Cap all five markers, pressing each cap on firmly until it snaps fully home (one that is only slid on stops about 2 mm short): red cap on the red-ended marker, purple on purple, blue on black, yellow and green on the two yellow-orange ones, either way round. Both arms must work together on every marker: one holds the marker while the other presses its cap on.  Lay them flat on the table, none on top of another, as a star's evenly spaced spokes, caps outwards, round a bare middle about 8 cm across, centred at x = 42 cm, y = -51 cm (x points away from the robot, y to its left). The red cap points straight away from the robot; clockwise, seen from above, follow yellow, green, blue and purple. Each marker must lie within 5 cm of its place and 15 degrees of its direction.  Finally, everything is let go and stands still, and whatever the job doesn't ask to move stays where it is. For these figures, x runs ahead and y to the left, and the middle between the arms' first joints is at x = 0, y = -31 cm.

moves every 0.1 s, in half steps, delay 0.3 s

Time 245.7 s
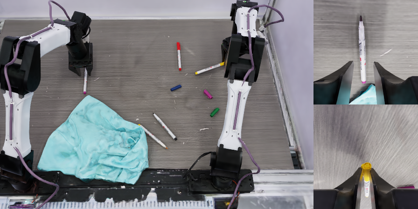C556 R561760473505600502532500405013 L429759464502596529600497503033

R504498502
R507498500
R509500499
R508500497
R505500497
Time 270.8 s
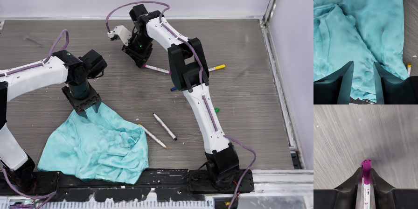C556 R478761474461591514531499595013 L440746411491597521582495557032

R503526498495500496500
R503520498
R503506500
hold
R499480506506500501500
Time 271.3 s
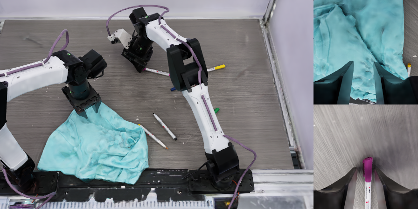C556 R479766473462592511531502595029 L440746410491597521582495557032

R497458510510500503500
R495428513513500505500
R493398517520500508500
R503380510522498507518
R514370502521496505518
R552380473524472485514
R589404442523452467500
R619446415519428447500
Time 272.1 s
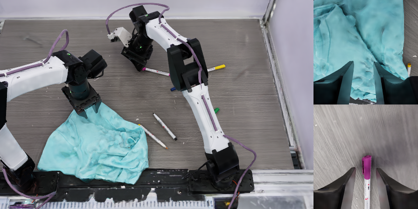C556 R479759474461591514531498595047 L440746410491597521582495557032

R629472408516414440500
R627498417510408439500
R627516420505406442500
R607528436504422453500
R587534450503438466500
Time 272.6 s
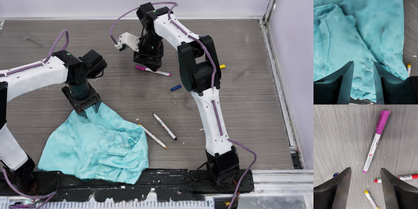C556 R496751460480597509493489599048 L440746410491597521582495557032

R550522481509460481500
R526514499511474492500
R510498507513486498500
R505488507513492501500
R504482502510496500500
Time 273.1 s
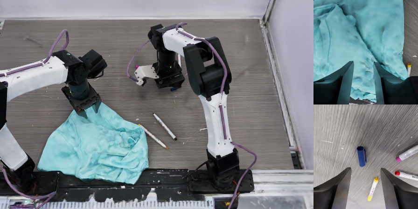C556 R512761450498600501458499591048 L440746410491597521582495557032

R504478499507496500500
R505478497506498501500
R507478495
R507480495
R505488497
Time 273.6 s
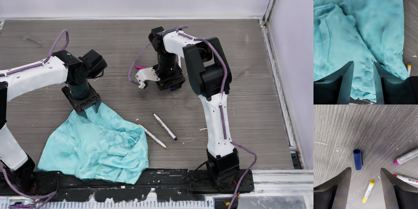C556 R511762451498600503455496589048 L440746410491597521582495557032

hold
R502506496
R500508497
R500506497
R499506498
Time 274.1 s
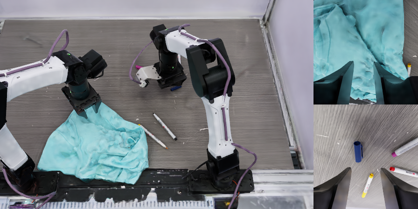C556 R512758451497600506454493589048 L440746410491597521582495557032

R499506498
R499506498
R499506498
R499506498
R499506498
R498520494495502496488
R499534488492506496488
R498548484487506495491
R500554483485506493500
R500544486487504495500
